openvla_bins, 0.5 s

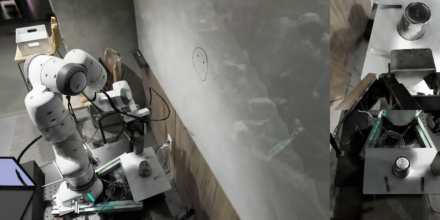R -147 179 1224, 28 94 17, -83 33 -46, 46. Camera 1107, 0 -74 -67

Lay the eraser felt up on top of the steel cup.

148 140 101 190 119 160 14
